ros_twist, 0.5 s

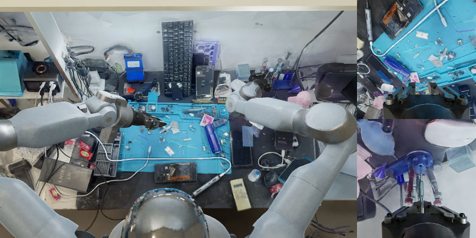R 673 -393 136, 69 -53 -49, 62 79 2, 6. L 451 30 169, 20 -59 -78, 64 68 -35, 25. Camera 14 -15 1269, 38 -1 -93, -1 -100 1

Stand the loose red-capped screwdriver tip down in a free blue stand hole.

right_twist: {linear: {x: 0.010, y: -0.007, z: -0.013}, angular: {x: 0.00, y: 0.00, z: 0.00}}
right_gripper: {position: 0.000}
left_twist: {linear: {x: 0.000, y: 0.000, z: 0.000}, angular: {x: 0.00, y: 0.00, z: 0.00}}
left_gripper: {position: 0.025}
